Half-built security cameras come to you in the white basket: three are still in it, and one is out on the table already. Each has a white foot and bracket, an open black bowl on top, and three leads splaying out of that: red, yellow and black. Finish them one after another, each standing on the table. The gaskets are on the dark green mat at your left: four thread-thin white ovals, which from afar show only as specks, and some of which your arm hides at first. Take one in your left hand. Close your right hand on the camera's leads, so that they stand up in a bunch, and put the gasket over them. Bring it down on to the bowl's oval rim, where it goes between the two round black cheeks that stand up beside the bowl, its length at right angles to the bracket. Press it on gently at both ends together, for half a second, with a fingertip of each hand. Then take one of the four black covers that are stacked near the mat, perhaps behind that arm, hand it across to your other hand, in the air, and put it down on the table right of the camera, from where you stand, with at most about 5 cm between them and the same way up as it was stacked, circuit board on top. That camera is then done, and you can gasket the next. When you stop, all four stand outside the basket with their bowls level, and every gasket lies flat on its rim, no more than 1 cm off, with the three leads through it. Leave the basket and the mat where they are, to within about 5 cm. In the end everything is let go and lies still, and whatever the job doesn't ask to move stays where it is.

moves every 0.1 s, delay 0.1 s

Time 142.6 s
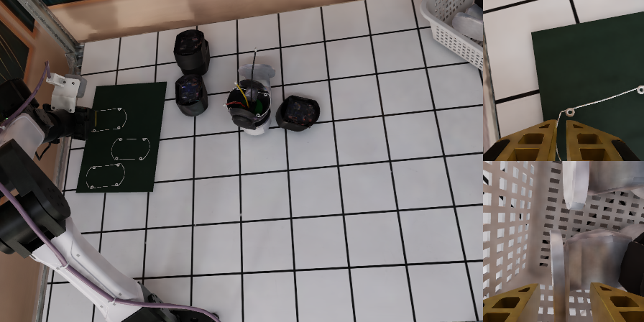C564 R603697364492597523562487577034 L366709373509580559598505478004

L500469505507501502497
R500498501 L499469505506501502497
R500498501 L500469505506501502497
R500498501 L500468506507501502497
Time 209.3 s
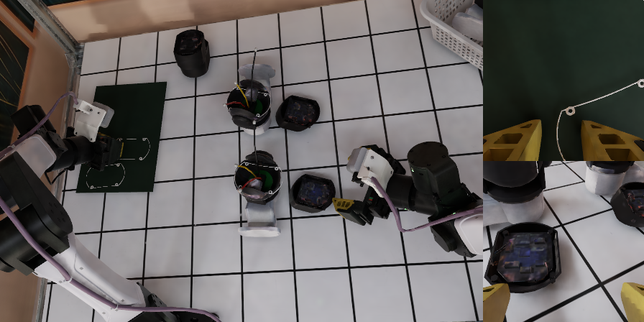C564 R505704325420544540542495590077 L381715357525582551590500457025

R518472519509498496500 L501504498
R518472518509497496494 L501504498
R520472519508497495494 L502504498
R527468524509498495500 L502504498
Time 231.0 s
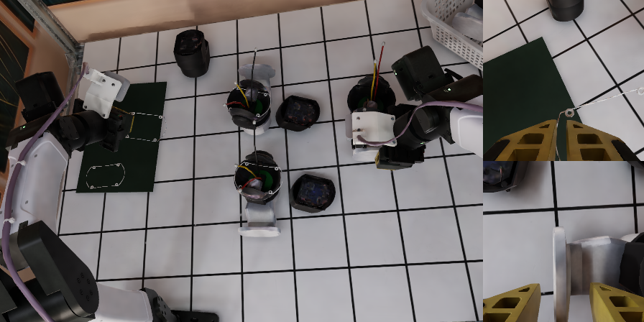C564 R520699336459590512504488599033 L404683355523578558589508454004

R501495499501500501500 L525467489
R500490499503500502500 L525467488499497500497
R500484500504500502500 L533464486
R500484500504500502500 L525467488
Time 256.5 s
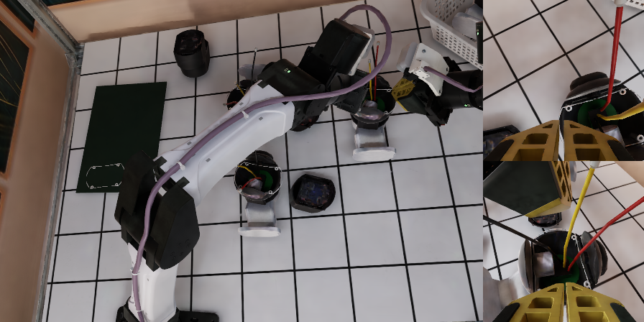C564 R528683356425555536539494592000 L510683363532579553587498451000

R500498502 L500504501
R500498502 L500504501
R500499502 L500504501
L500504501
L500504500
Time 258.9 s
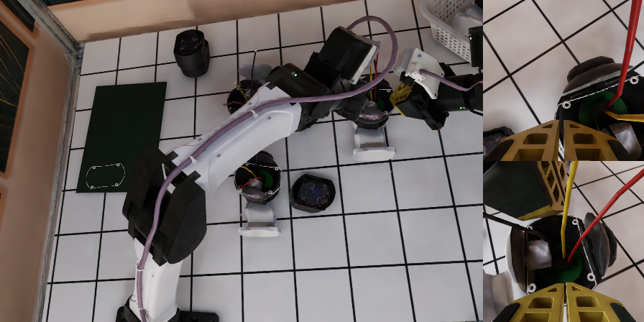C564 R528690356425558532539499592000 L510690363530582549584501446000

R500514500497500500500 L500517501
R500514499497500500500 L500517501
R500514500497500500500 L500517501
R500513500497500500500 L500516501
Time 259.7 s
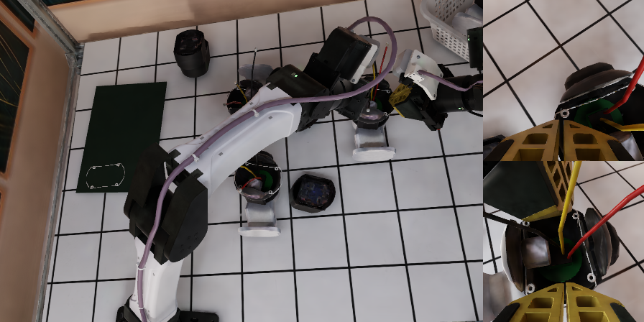C564 R528691357425558531539501592000 L511691364533580549583500445000

R501465498509500501500 L496473496503500497500
R501466498509500501500 L496472496503500497500
R501469498508500501500 L496472496503500497500
R501474498507500501500 L497472496503500497500
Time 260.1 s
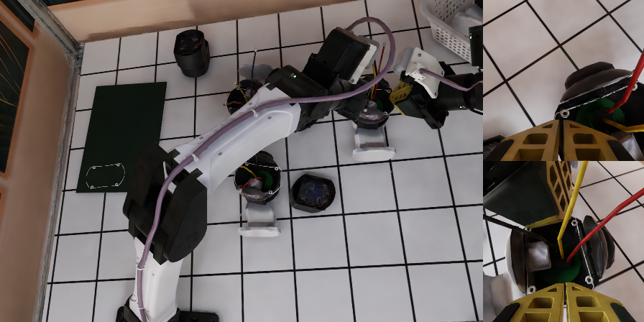C564 R528689357425557533539498592000 L511691364533580549583499444000

R501477498506500501500 L497472497503500497500
R501477498506500501500 L497472497503500497500
R501477498506500500500 L497472497503499497500
R501479498506500500500 L498473497503499497500
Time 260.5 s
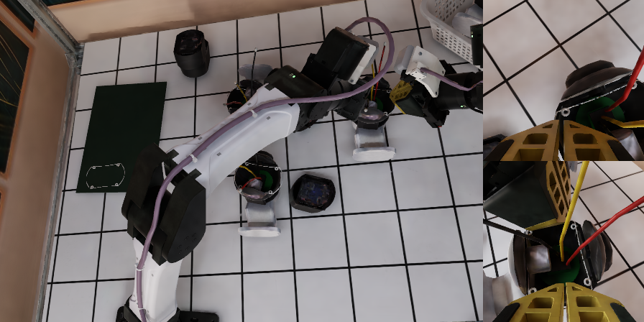C564 R528687357425556534539497592000 L511690363534580549583499444000

R501486498504500500500 L498478498502499498500
R501496499 L499488499
R501504499 L499497500
R500505499 L500501501
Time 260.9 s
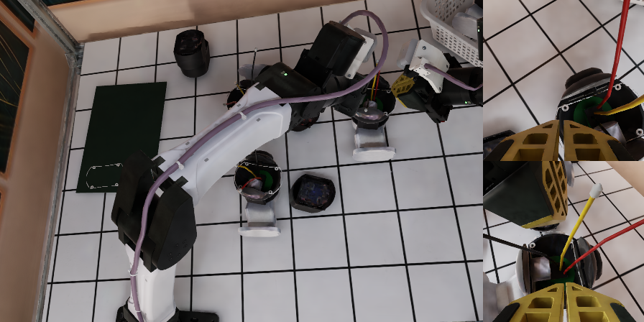C564 R528681356424554537539492592000 L510684363536578551583499444000

R500505499 L502499502
R500504500 L502499502
R501504500 L503498502
R500503500 L503498502
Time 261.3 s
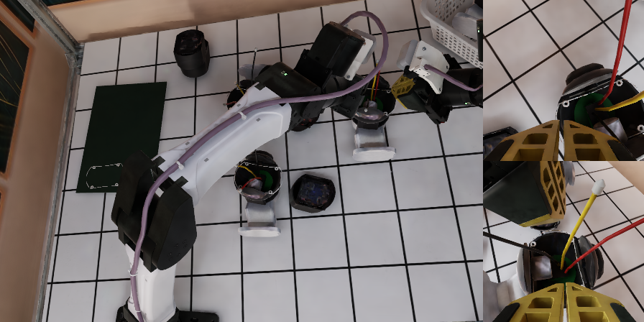C564 R528681356424554536539493592000 L510684362535579550583499444000

R500503500 L503499502
R500502501 L502502501
R500502501 L501504500
R500502501 L501504500
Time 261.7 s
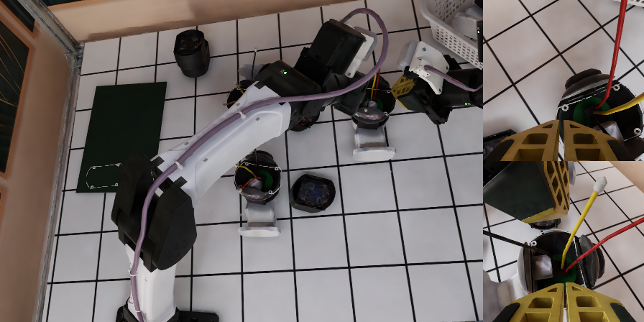C564 R528682356424554536539493592000 L510683363536578551583498445000

R500502501 L501504500
R500502501 L501504500
R500502501 L500504501
L500504501
R500502501 L500504501
R500502501 L501504500
L501503500
L500503500
L500502501
hold
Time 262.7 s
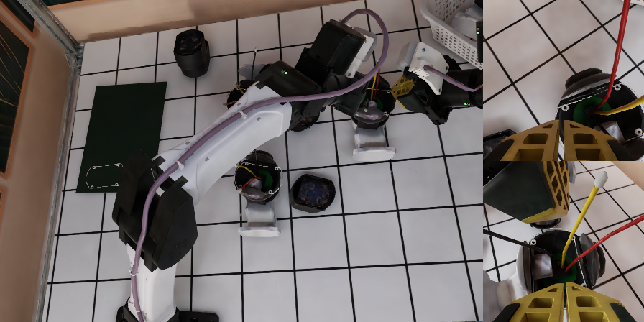C564 R528682356424555536539493592000 L510684363535578551583498445000

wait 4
L496489496
L493479492
L481471496502499499514
L469463500503497498507
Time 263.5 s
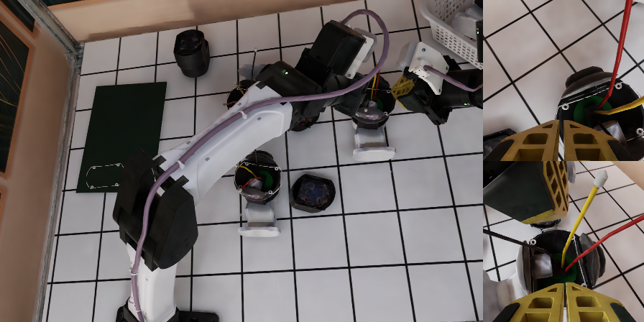C564 R528682356424555536539493592000 L510684362535579550583498445001

L463457502504496497500
L455459506504495497504
L453468507504495498508
L454477506503496500505
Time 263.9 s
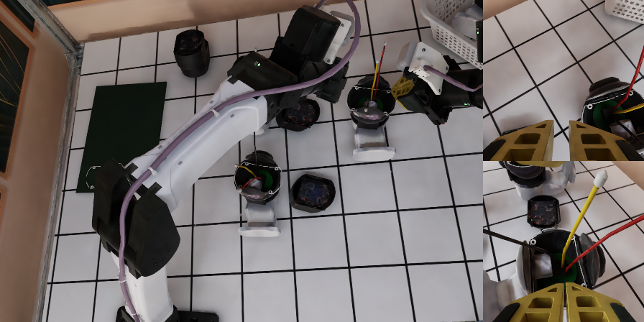C564 R528682356424555536539493592000 L501674366534575556587497450010

L454480506503496500510
L456476507504497499510
L456472507504497499505
L458470508505498498509
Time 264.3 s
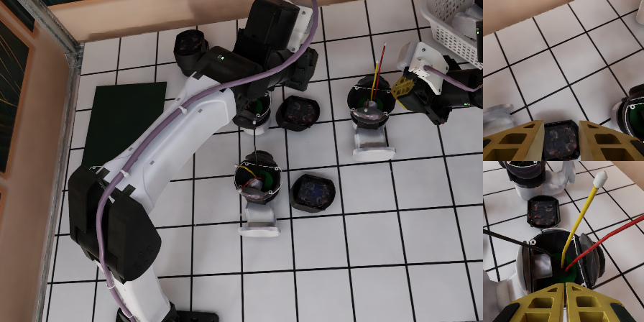C564 R528682356424555536539493592000 L487670371529574561591499458022

L459471507505498498509
L459472506505499498506
R505493498 L460472505505499498510
R509487495 L460472505505499498510
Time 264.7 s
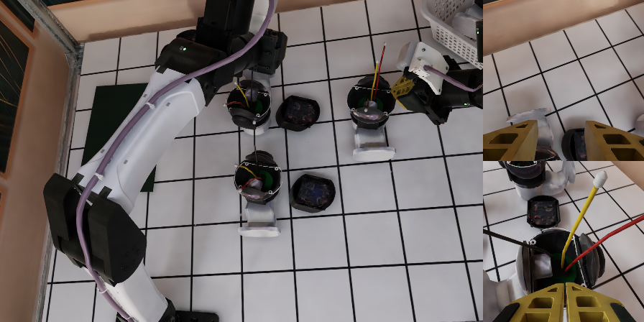C564 R528682356424555536539493592000 L473664377526571566594499465032

R512481492 L461472505506498498505
R506467489499495502515 L461474506506498498511
R497453485499491503515 L460475507507498498511
R487443482500486505512 L460476509508498498506
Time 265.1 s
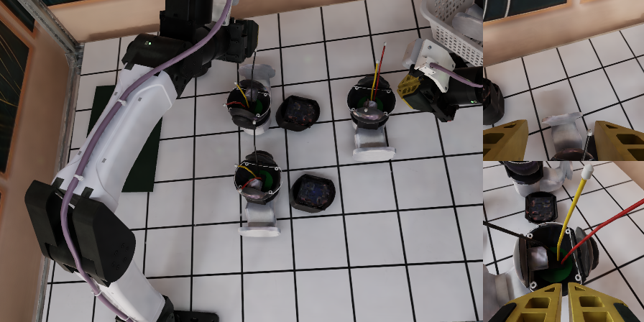C564 R530680357425556536538492592009 L460660382521569569596498472047

R478446475498483506520 L462484509509497498513
R472453470495481506520 L465492510511497498512
R467460467493480506510 L467498510511497498507
R461472466491479507520 L472505511512497498510
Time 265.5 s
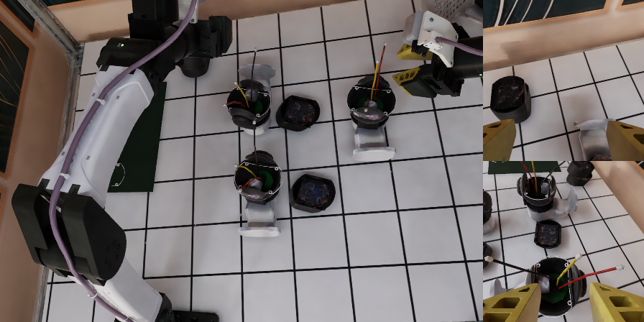C564 R526662356420552530527487595034 L446662386516567573598499480061

R459484465489479506520 L475507512513497498510
R458488465488479506511 L479511511514498498506
R456490466489480506520 L481510511515498499510
R455490466490481506519 L481510513515497499510
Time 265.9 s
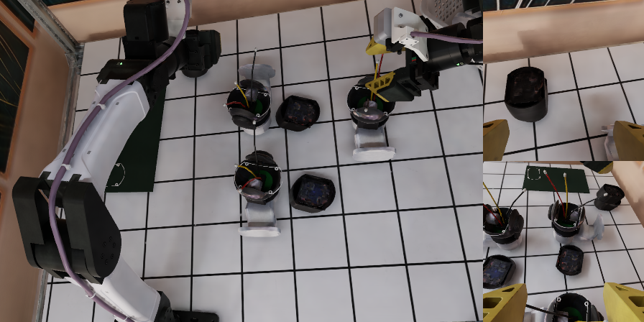C564 R513656351415550513508489599057 L437673388511565575599498487073

R455491466490481506510 L482511514515497499505
R468493472491486505500 L487504512513498499500
R472494474491487505516 L487509512511498500508
R475494475491489504516 L488513510509498500508
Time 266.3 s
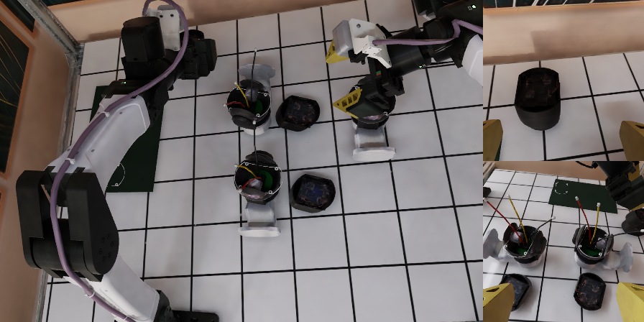C564 R500655345413548497492491599075 L432679390509558581600498490082

R474493477491489505509 L487517508508497500500
R475494476491489504500 L487517506506497501500
R481495478491491504500 L489511506506497501500
R486495481491492503506 L490506505506498501500
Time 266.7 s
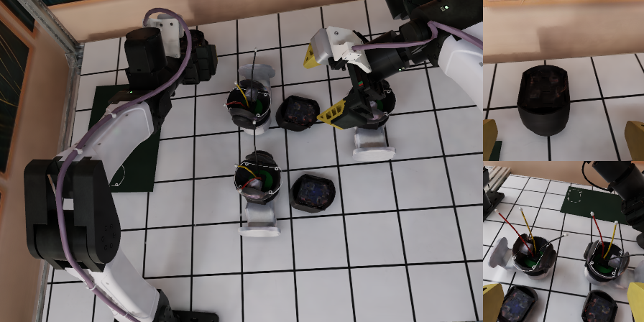C564 R493654343412547489483492598087 L430685392507555583600498492088

R489494482491493503506 L490504504506498500500
R489494482492494503500 L490507502505498500500
R490495481491494503500 L490508502504498501500
R490495481491494503500 L491509501503498501500
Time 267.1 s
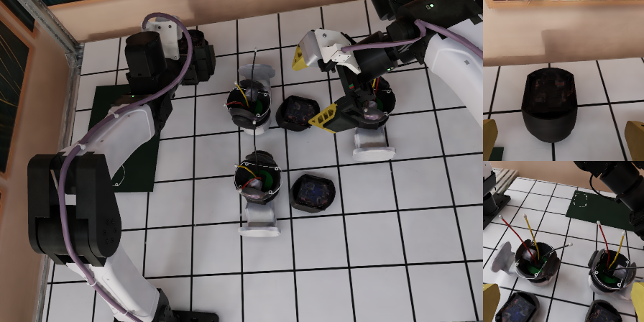C564 R489654341413546484479493597092 L428687394506552585600498494088

R490495483492494503500 L491507501503498501500
R491496483492495503500 L491506500503498501500
R494496484492496502500 L492505500503498501500
R496495485492496502500 L493504499502498501500
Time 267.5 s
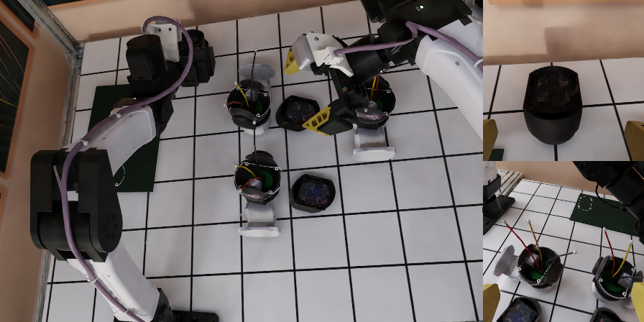C564 R487654340413546482476493597092 L427689394505551586600499495088

R498495487492497502500 L494503498
R498496487492497502500 L494502498
R499496486492497502500 L495502498
R499496486492497502500 L495502498
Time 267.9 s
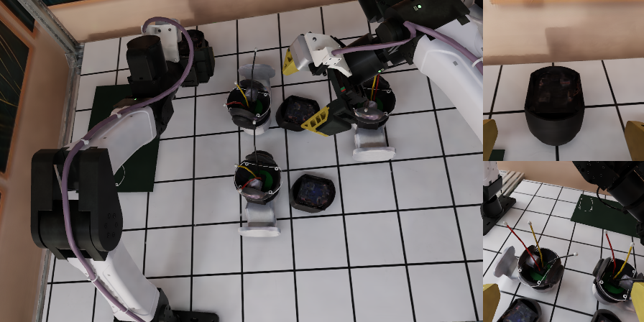C564 R486654340413545481475494597092 L427689395505551586600499495088

R499496488493498502500 L495501498
R499497491495498501500 L496500499
R499499495497499501500 L498498500
R500500497 L500497500
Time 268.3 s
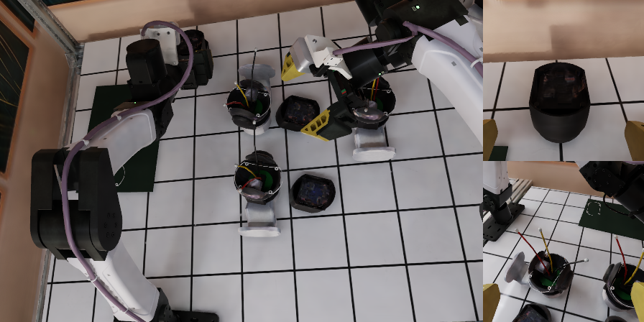C564 R486653337413543476473498596092 L425690394503551586600499497088

L501498500
hold
hold
hold
hold
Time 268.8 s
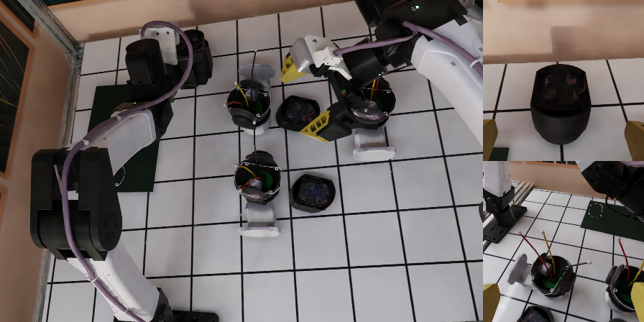C564 R486653336413542475473499596092 L425690394503550586600499497088

hold
R500498501
R500497501
R500497501
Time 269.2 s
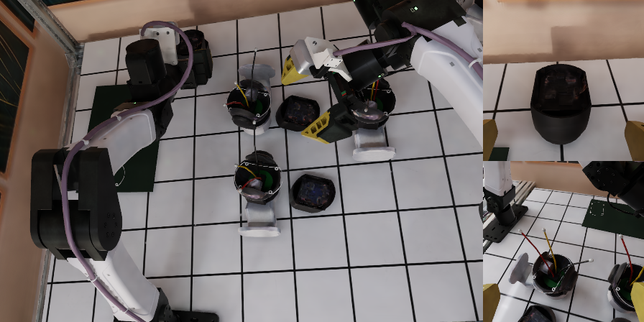C564 R486653336413542475473501596092 L425690394503550586600499497088

R500497501 L500507500
R500497501 L500516501500499500500
R500498501 L500527504
R501498500 L500534508
R501498500 L501533508500498500500
R501498500 L501524511
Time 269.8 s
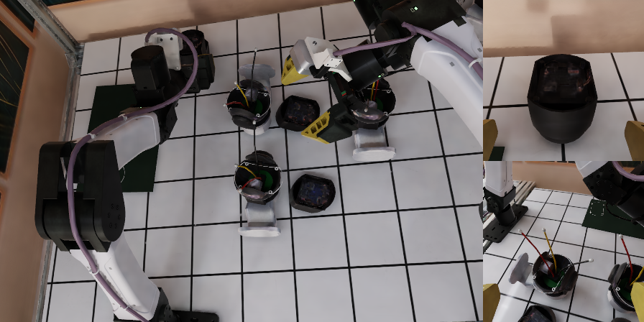C564 R486653336413542475473501596092 L425697395502551586600500497088

R500498500 L501513515
R500498500 L501507518
R500498500 L502503519
R501498500 L502497520504500499500
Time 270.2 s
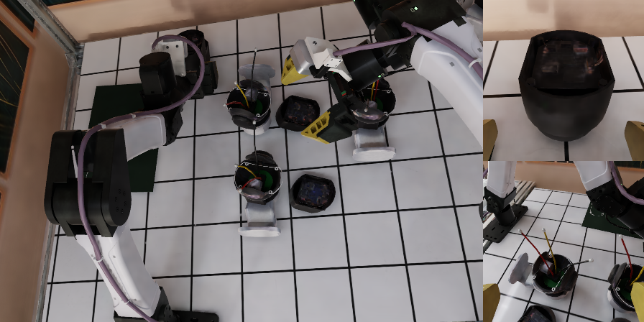C564 R486653336413542475473500596092 L424704396501553585600501499088

L502495519504500499500
L503496519503500499500
L503498518
L503499517
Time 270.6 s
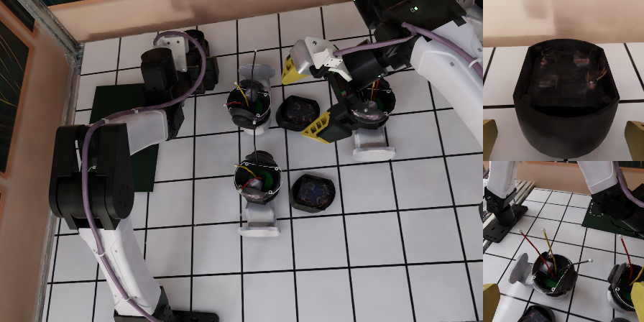C564 R486653336413542475473500596092 L424704400501551586600500499088

L502500513
L503500510
L503499508
L503499508
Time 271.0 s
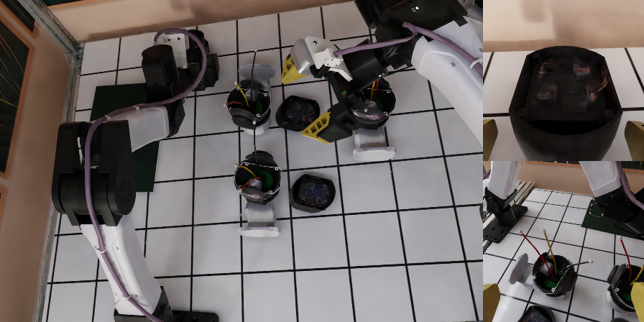C564 R486653336413542475473500596092 L424705401501550586600500499088

L503499508
L502499508
L502500506
L501501503
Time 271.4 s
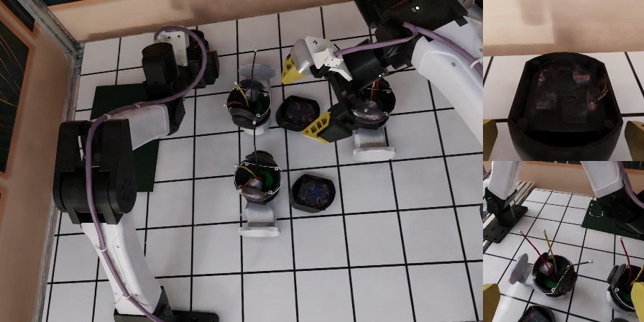C564 R486653336413542475473500596092 L425704403501550587600500499088

L501502501
hold
hold
hold
